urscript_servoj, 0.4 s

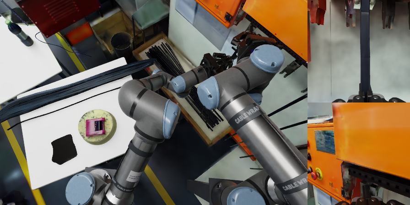R joints -58 -84 -103 -181 -49 185, 613 -296 515, 98 -17 -10, -17 -98 0, 0. L joints -116 -148 -79 54 56 -3, 630 -310 316, 50 -86 8, -86 -51 0, 6. Camera 78 6 1071, 36 6 -93, 8 -100 -4
servoj([-1.0173, -1.4622, -1.7991, -3.1620, -0.8491, 3.2319]) # right
rq_move(255) # right
servoj([-2.0217, -2.5916, -1.3853, 0.9354, 0.9852, -0.0594]) # left
rq_move(237) # left

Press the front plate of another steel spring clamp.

servoj([-1.0259, -1.4661, -1.7962, -3.1588, -0.8576, 3.2291]) # right
rq_move(255) # left
